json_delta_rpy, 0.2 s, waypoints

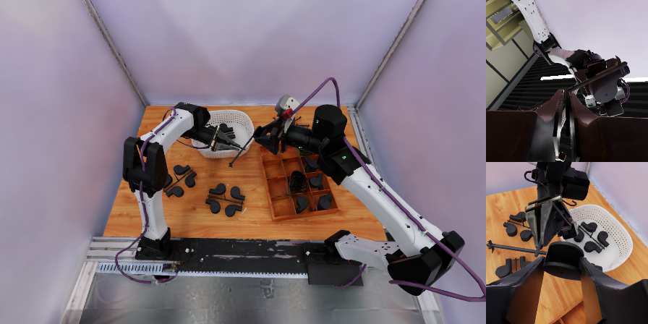R 284 -39 350, 44 89 -15, 90 -43 12, 39. L 291 40 272, -31 -94 -16, 81 -35 46, 4. Camera -110 -2 853, 51 3 -86, 2 -100 -2

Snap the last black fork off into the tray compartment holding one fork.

{"right": {"position": {"x": -22.3, "y": -35.5, "z": -18.8}, "rotation": {"roll": -8.7, "pitch": 0.8, "yaw": 1.0}, "grip": 0.00}, "left": {"position": {"x": 12.8, "y": 17.0, "z": -9.9}, "rotation": {"roll": 1.6, "pitch": -0.6, "yaw": 2.6}, "grip": 0.00}}
